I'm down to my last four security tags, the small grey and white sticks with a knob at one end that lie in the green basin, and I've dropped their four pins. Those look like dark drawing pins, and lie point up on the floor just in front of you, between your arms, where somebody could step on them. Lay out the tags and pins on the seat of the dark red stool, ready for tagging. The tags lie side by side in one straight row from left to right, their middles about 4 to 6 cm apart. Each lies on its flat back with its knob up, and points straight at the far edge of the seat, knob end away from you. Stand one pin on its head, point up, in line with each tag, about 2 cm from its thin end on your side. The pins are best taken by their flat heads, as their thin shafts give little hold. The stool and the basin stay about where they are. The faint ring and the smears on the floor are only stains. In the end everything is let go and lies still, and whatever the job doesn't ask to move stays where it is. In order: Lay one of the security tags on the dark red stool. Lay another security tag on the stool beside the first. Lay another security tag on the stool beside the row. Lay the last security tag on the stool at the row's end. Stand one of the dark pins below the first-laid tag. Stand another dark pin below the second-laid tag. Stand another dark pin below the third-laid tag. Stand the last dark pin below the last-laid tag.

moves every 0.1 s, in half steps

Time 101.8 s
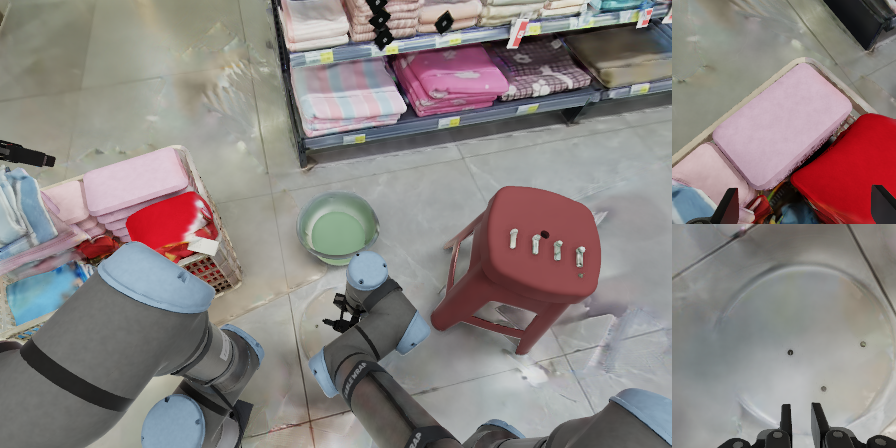C561 R516739314500600500405500530017 L350645369514588546596499472087

R490566517
R487608522
R485646522
R488678517
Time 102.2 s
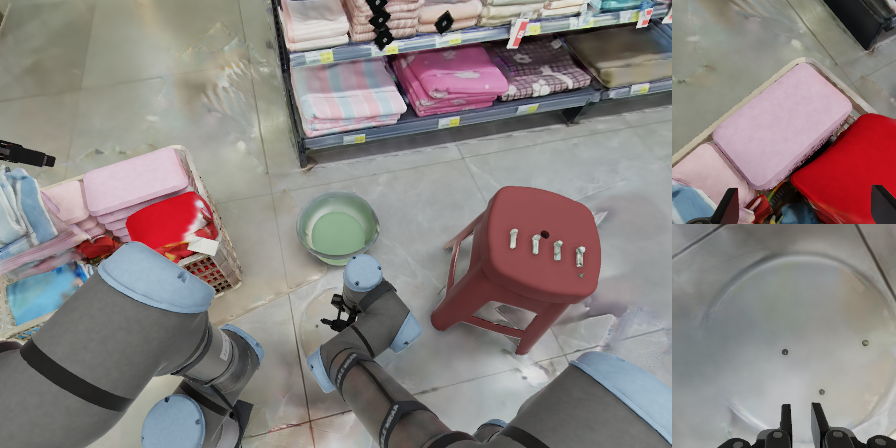C561 R514749316500600500405500530017 L350645369514588546596499472087

R494698510
R501708498
R511702485
R517686478
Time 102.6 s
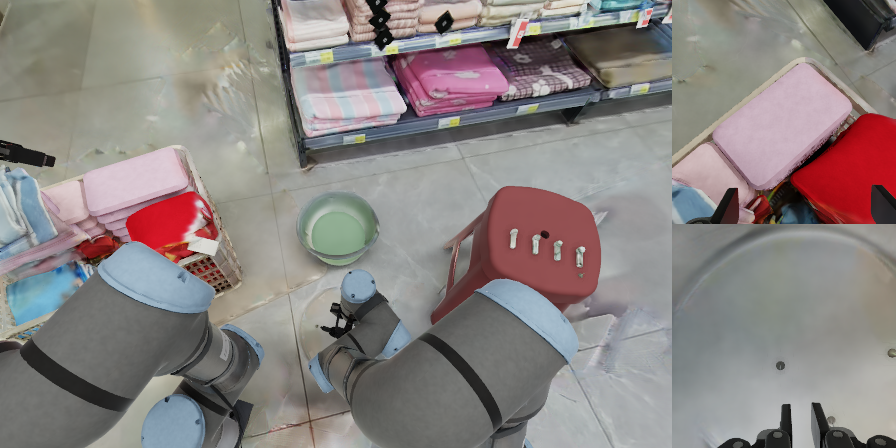C561 R514773317500600500405500530017 L350645369514588546596499472087

R520658473
R519618475
R514578480
R509546486
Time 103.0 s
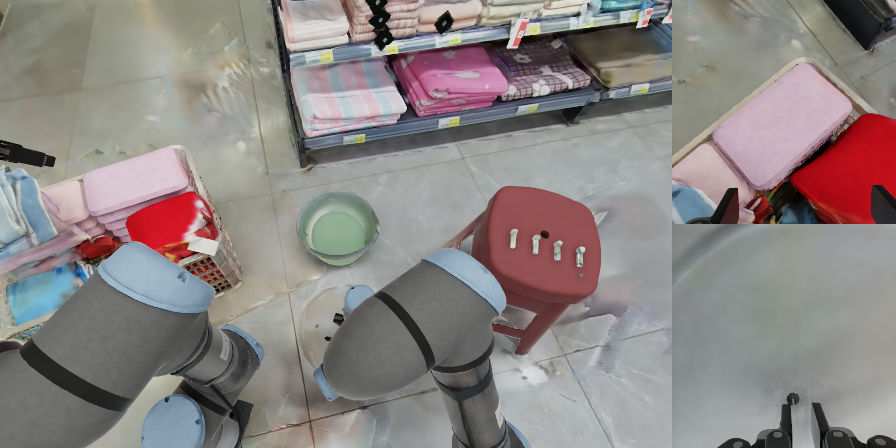C561 R516789315500600500405500530017 L350645369514588546596499472087

R506524490
R504512493
R503506495
R501502498
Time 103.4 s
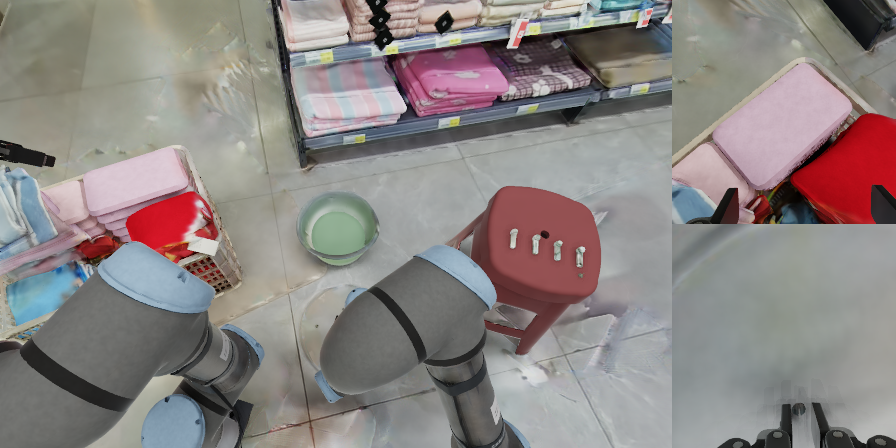C561 R516791314500600500405500530017 L350645369514588546596499472087

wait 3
R500500500
R500502500
R500504500
R500506500
R498508500
R498508500
R499508502
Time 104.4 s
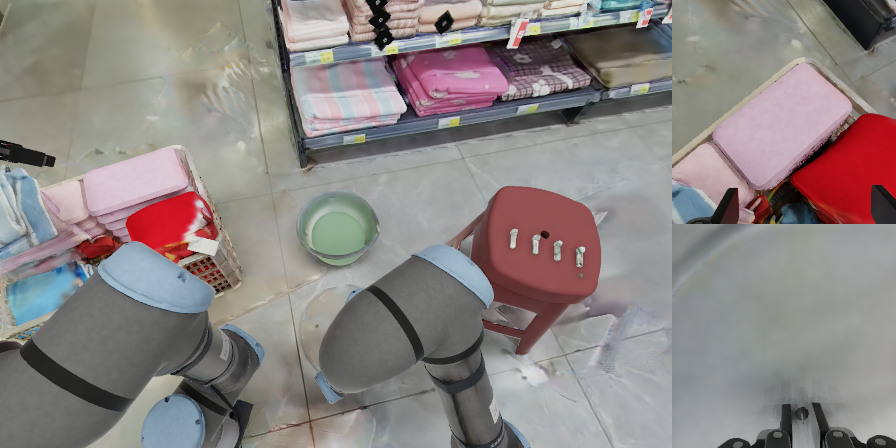C561 R517792314500600500405500530017 L350645369514588546596499472087

R499508502
R499508502
R499508502
R499506502
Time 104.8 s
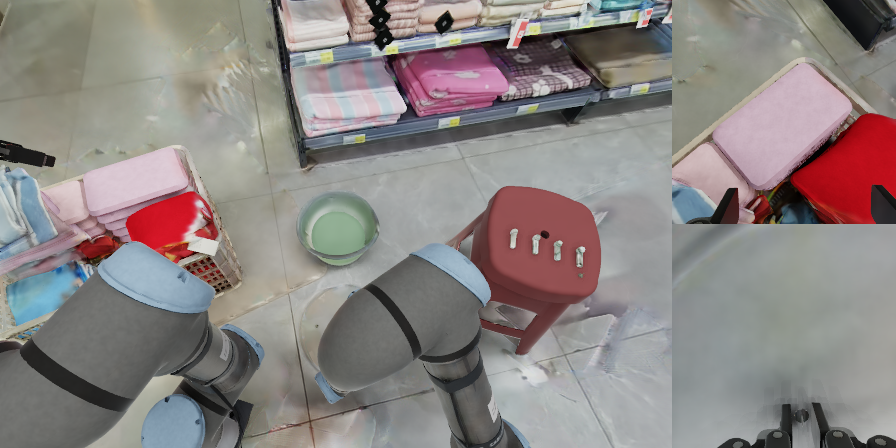C561 R517793314500600500405500530017 L350645369514588546596499472087

R499506502
R499504502
hold
hold
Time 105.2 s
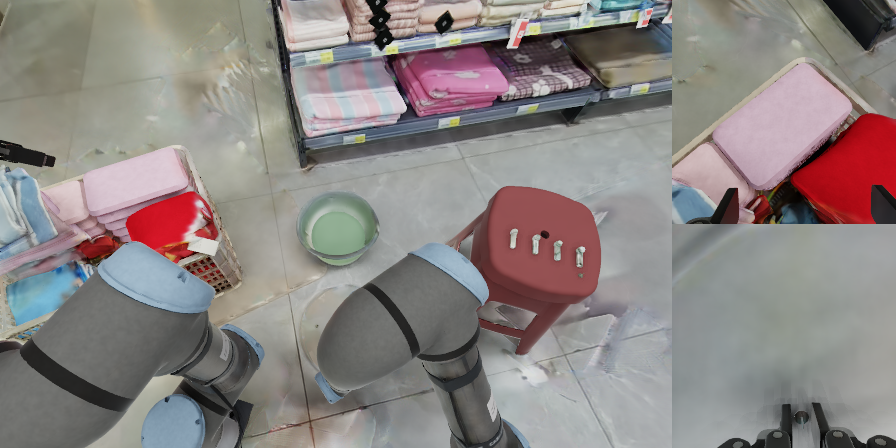C561 R517793314500600500405500530017 L350645369514588546596499472087

hold
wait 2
R500500500500500500483
R500500500500500500483
R500500500500500500483
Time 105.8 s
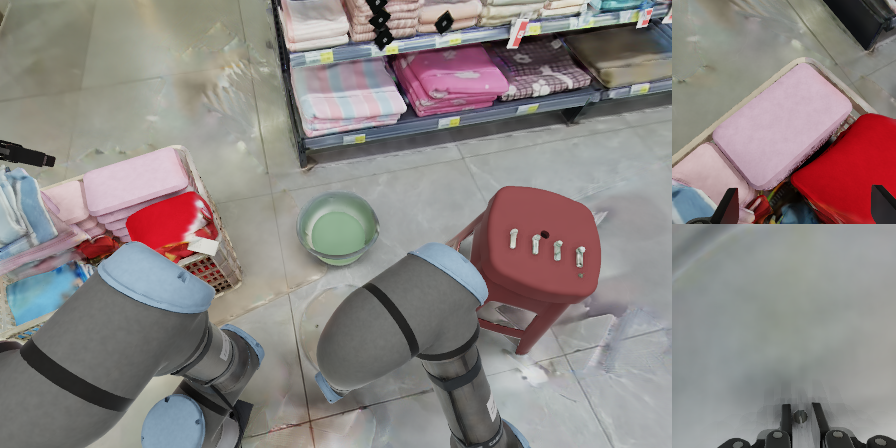C561 R516793314500600500405500530013 L350645369514588546596499472087

hold
R500500500500500500492
R500500500500500500492
R500480500500500500492
R502460500
R519428494
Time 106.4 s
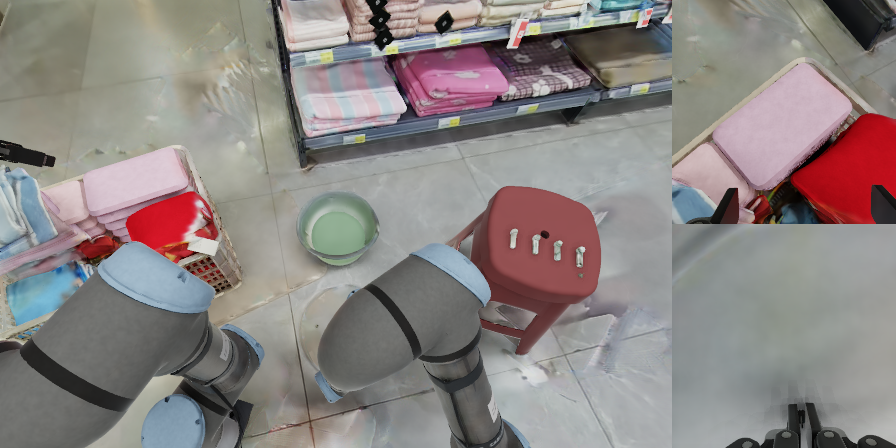C561 R516792314500600500405500530009 L350645369514588546596499472087

R538400487
R567380480
R590366473
R608358469
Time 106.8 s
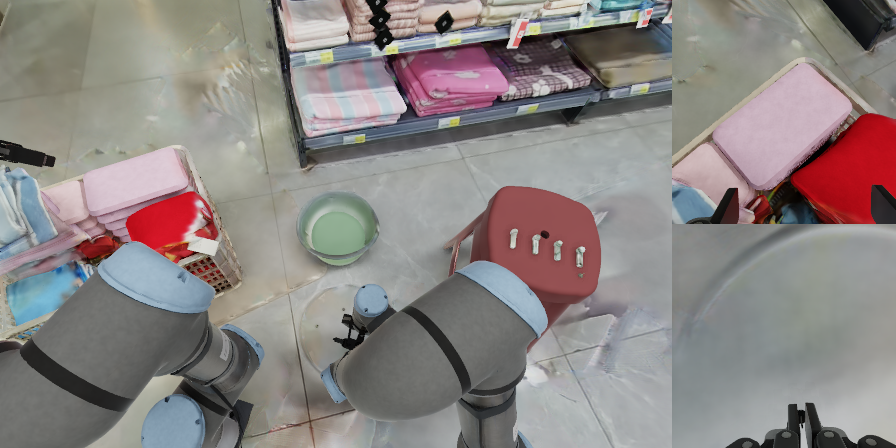C561 R523778312500600500405500530009 L350645369514588546596499472087

R588390473
R594388472
R598384469
R607372467
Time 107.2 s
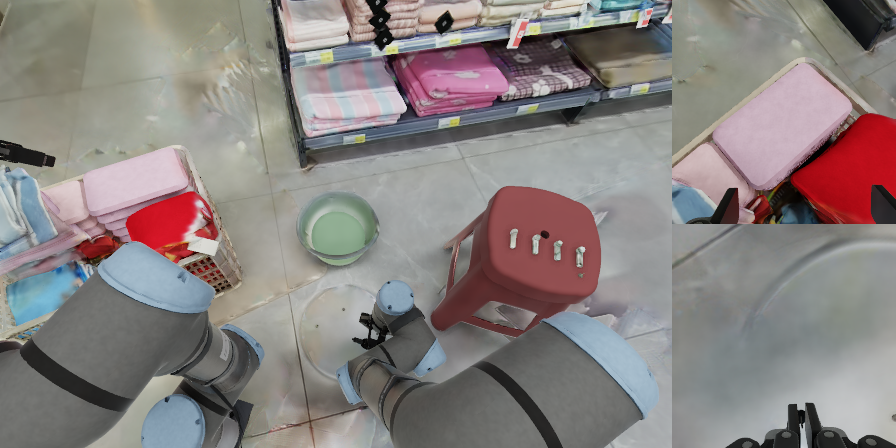C561 R535764309500600500405500530009 L350645369514588546596499472087

R617362465
R592392473
R596390472
R598386473
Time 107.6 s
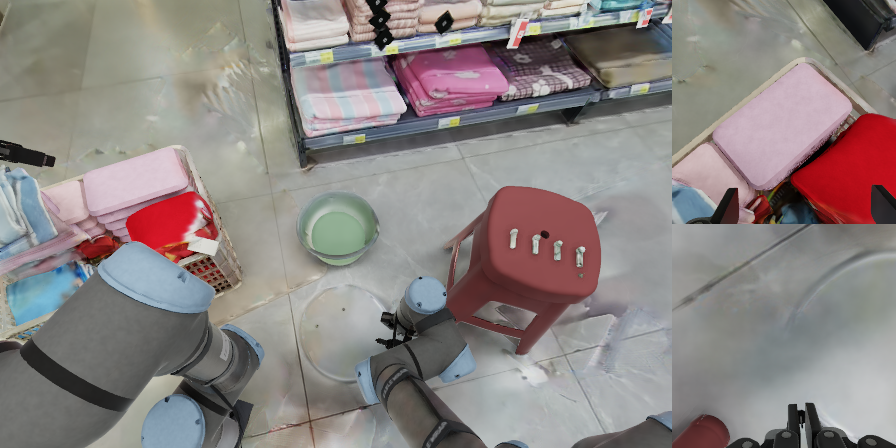C561 R547750306500600500405500530009 L350645369514588546596499472087

R610372477
R620362478
R595390484
R598388488
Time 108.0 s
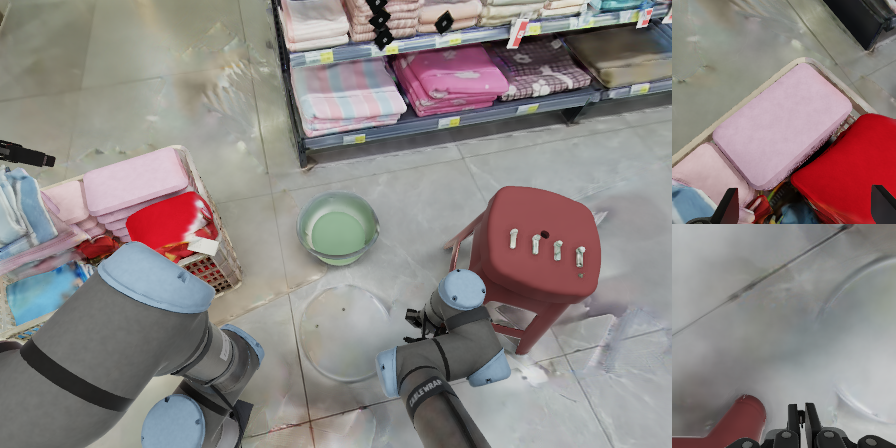C561 R560735304500600500405500530009 L350645369514588546596499472087

R603384493
R614374496
R624364502
R597394502
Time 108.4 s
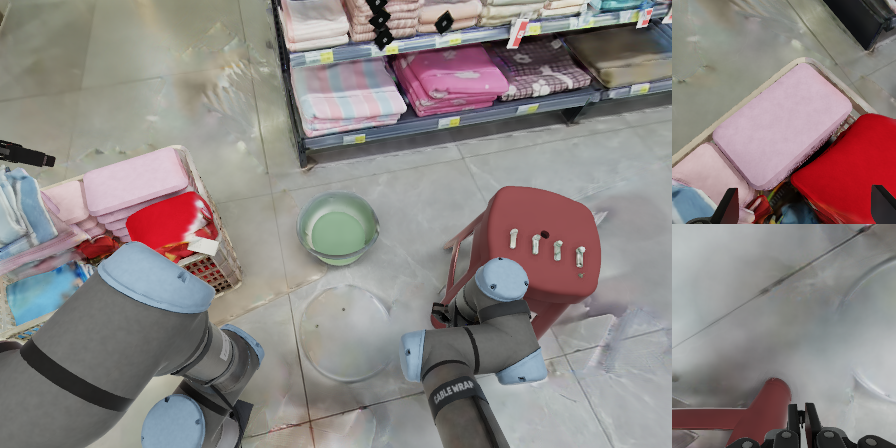C561 R573721303500600500405500530009 L350645369514588546596499472087

R602390505
R605388511
R617378518
R626368522
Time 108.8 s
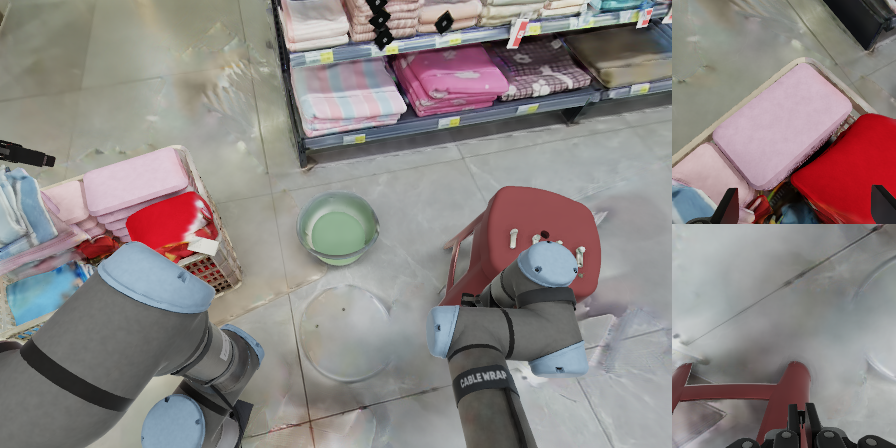C561 R585707305500600500405500530009 L350645369514588546596499472087

R601398518
R603396519
R607392520
R618380522
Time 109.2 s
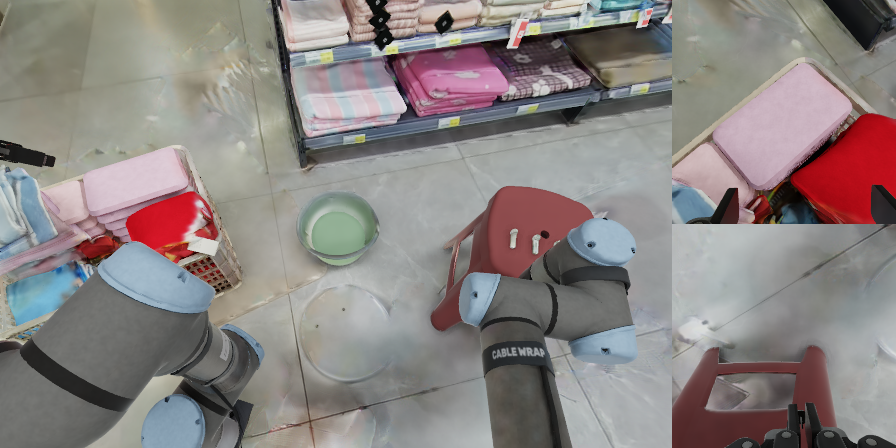C561 R598694308500600500405500530009 L350645369514588546596499472087

R617378528
R614382531
R594402534
R574420536
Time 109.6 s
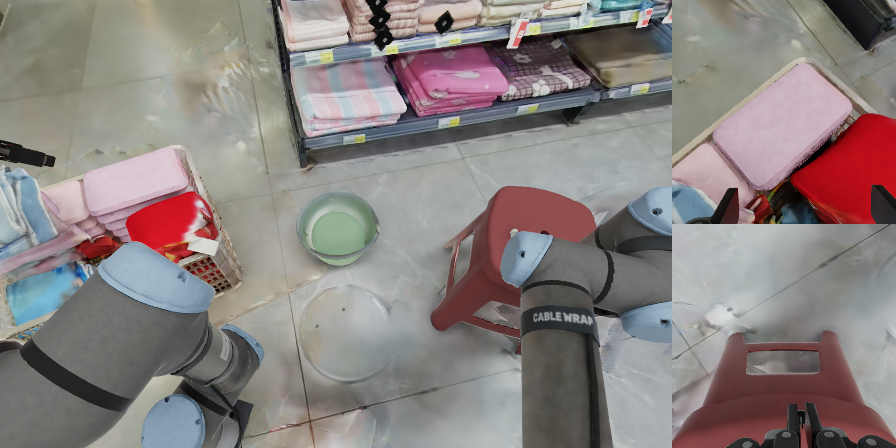C561 R612680311500600500405500530009 L350645369514588546596499472087

R555444534
R541462534
R532482532
R528494531
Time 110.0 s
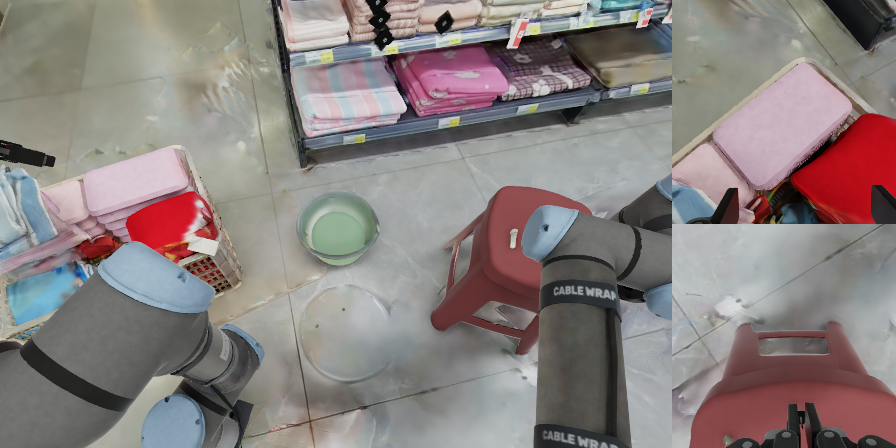C561 R617675316500600500405500530009 L350645369514588546596499472087

R526508531
R523518530
R523526530
R523530530
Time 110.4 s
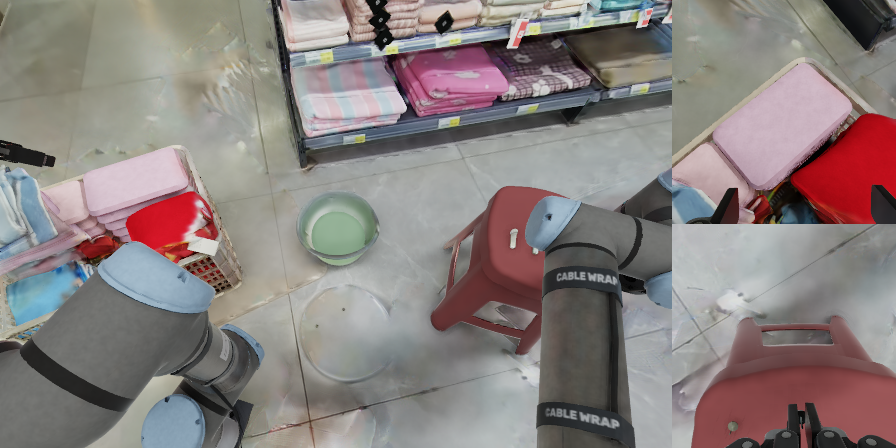C561 R620677319500600500405500530009 L350645369514588546596499472087

R521530530
R521530528
R518528527
R515522519
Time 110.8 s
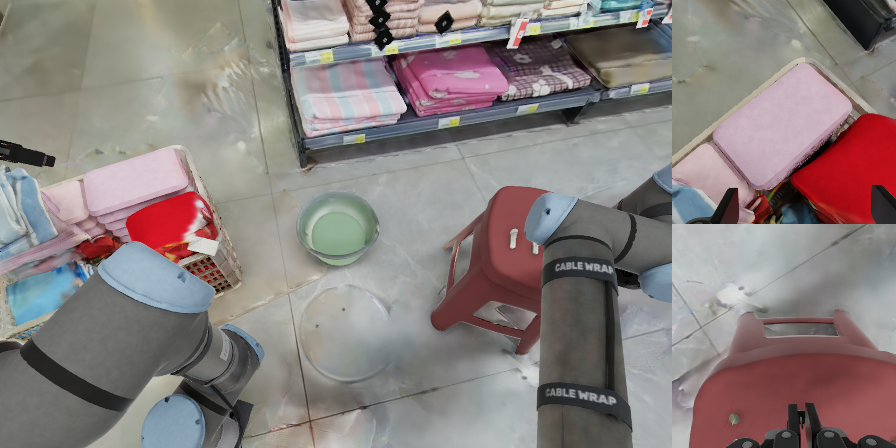C561 R623681322500600500405500530009 L350645369514588546596499472087

R512520518
R512518516
R512518516
R511518514
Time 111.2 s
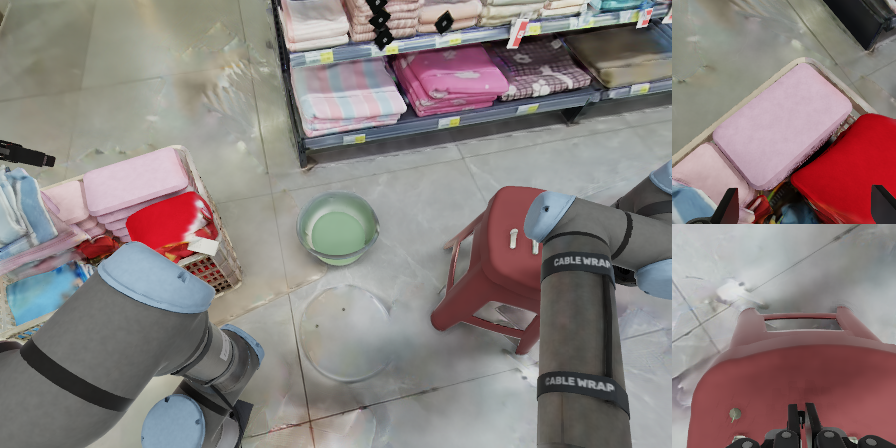C561 R624683324500600500405500530009 L350645369514588546596499472087

R511518514
R509516512
R509514510
R506514509
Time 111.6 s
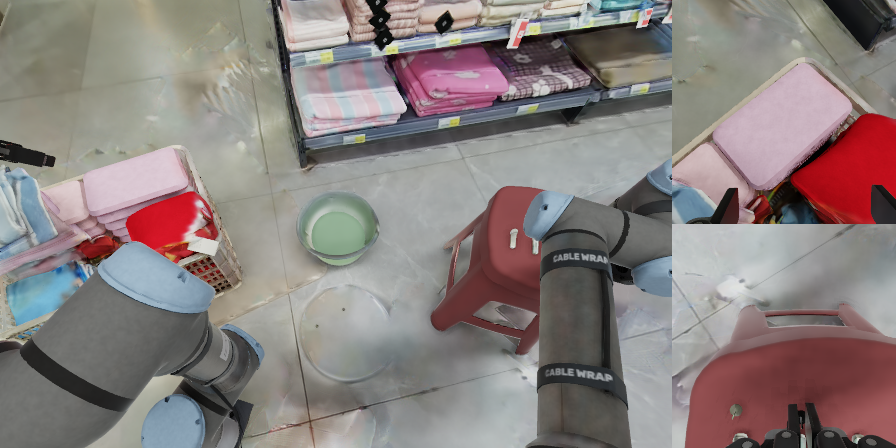C561 R625685326500600500405500530009 L350645369514588546596499472087

R506512507
R506512507
R503512505
R503512503
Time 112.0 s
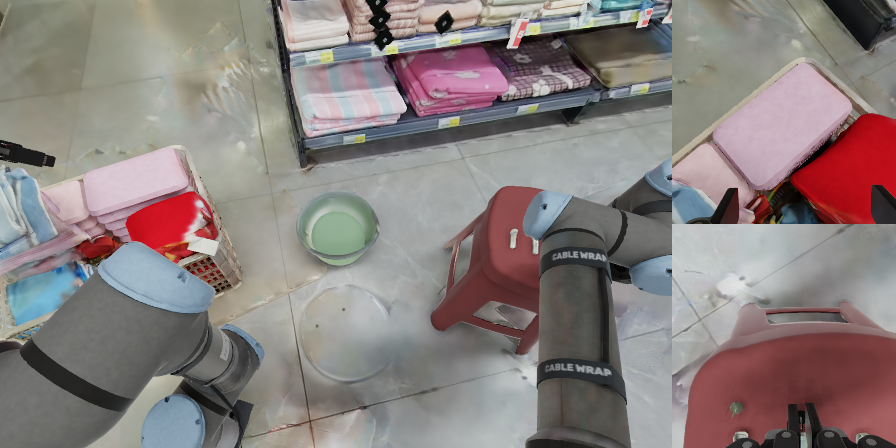C561 R626686327500600500405500530009 L350645369514588546596499472087

R503512503
R502510501
R502508501
R500508500
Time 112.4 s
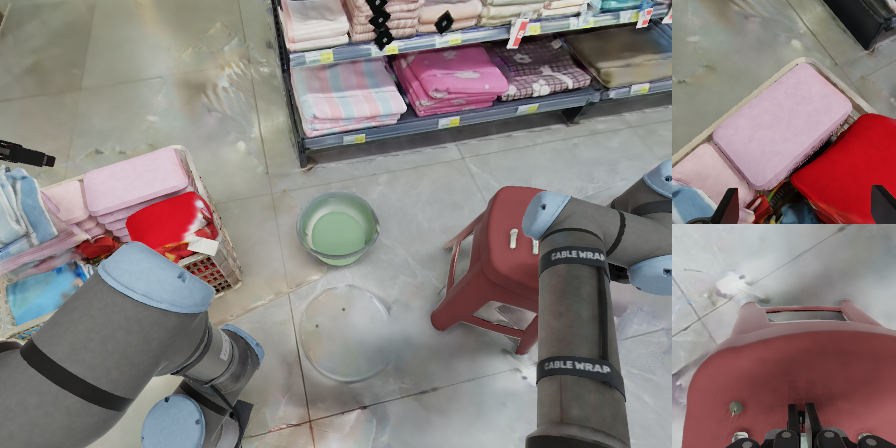C561 R626687327500600500405500530009 L350645369514588546596499472087

R500508500
R500510500
R500510500
R500510500
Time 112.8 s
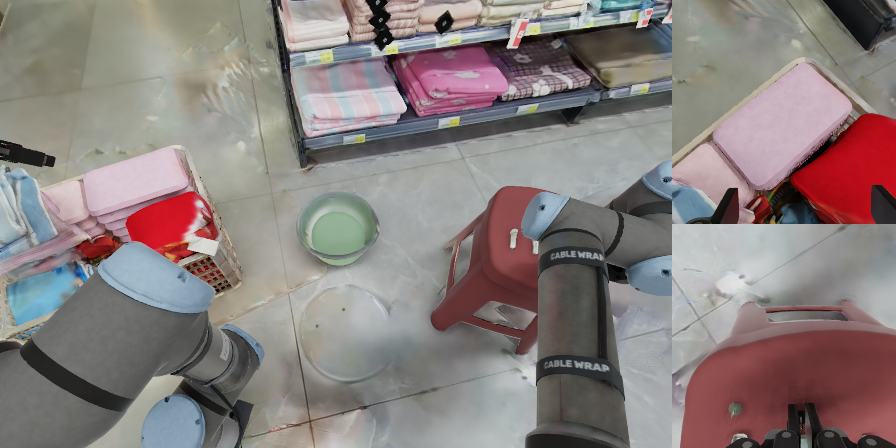C561 R627688327500600500405500530009 L350645369514588546596499472087

R500510500
R500510498
R500510498
R500510498
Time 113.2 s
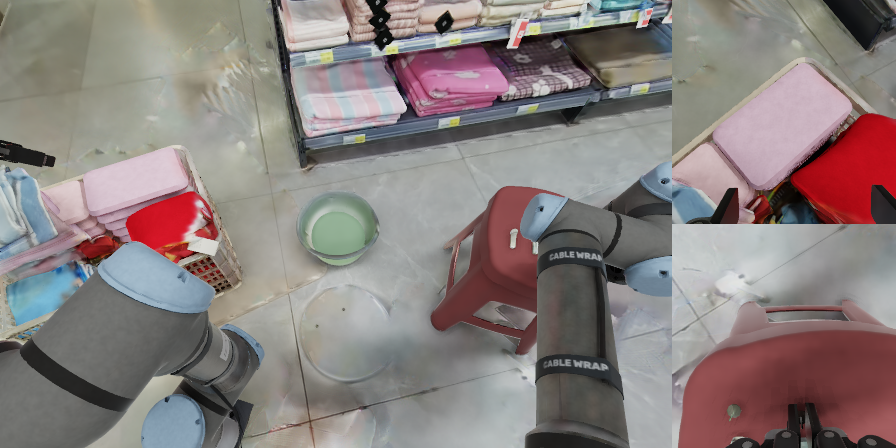C561 R627689327500600500405500530009 L350645369514588546596499472087

R500508498
R500506498
hold
hold
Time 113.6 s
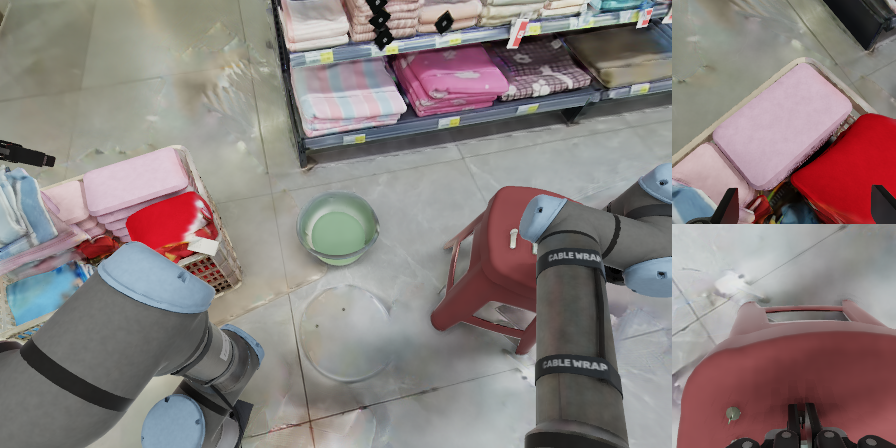C561 R626690327500600500405500530009 L350645369514588546596499472087

hold
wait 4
R500498502500500500514
R500498502500500500509
R500498502500500500509
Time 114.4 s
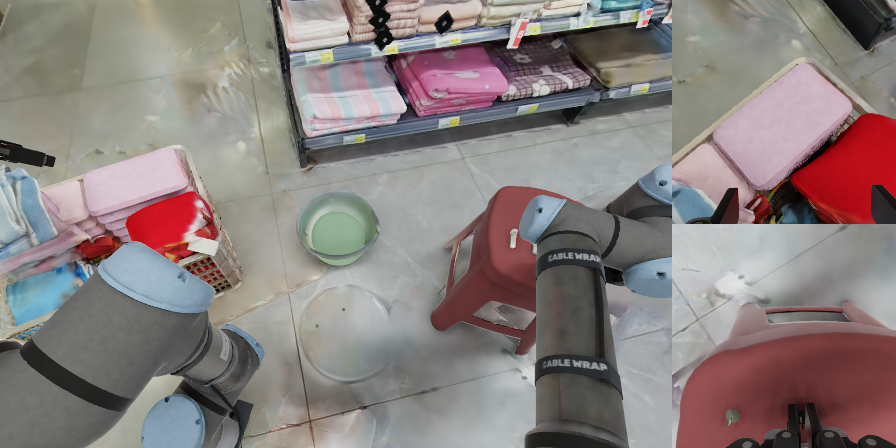C561 R626690327500600500405500530011 L350645369514588546596499472087

R500496502500500500509
R500482500
R500470500
R484448502
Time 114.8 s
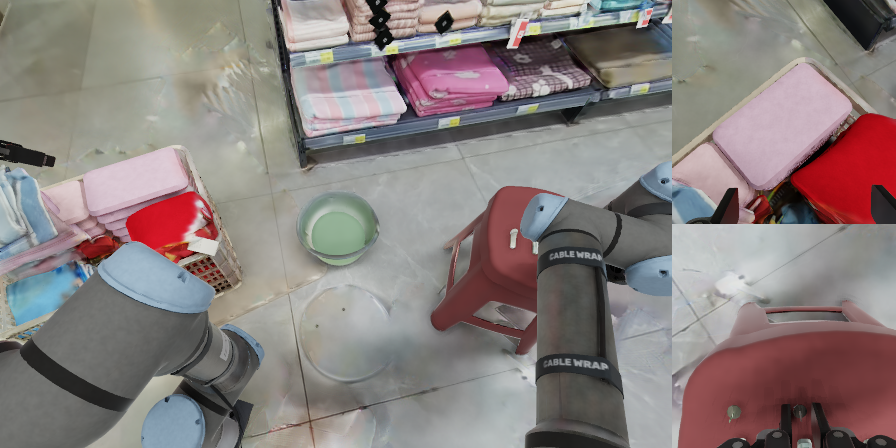C561 R627689327500600500405500530018 L350645369514588546596499472087

R469430501
R439416504
R413408504
R397406505
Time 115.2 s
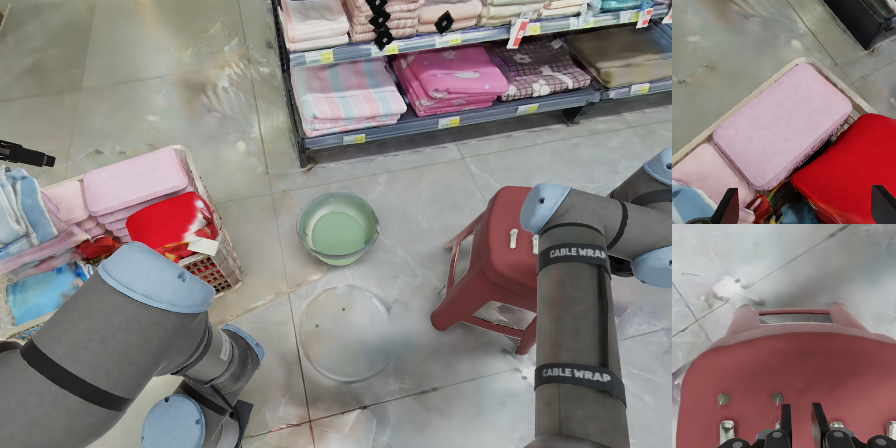C561 R621680328500600500405500530018 L350645369514588546596499472087

R388408505
R397418505
R406426503
R433448503
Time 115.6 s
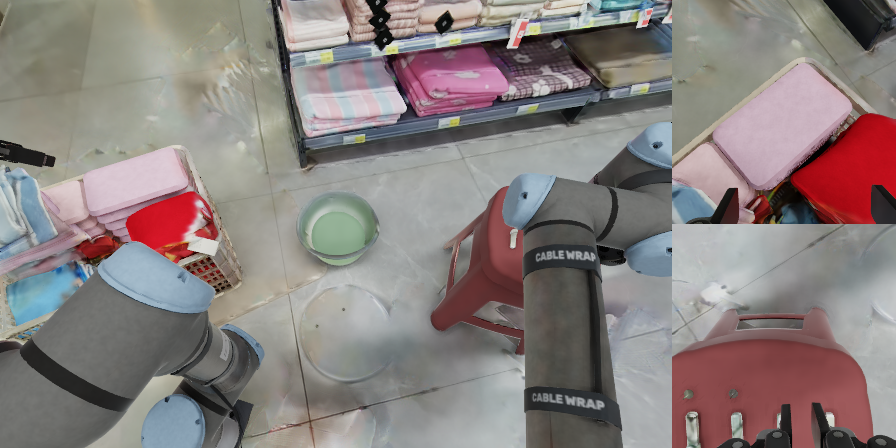C561 R608670329500600500405500530018 L350645369514588546596499472087

R457466502
R475480500
R487488499
R494494499
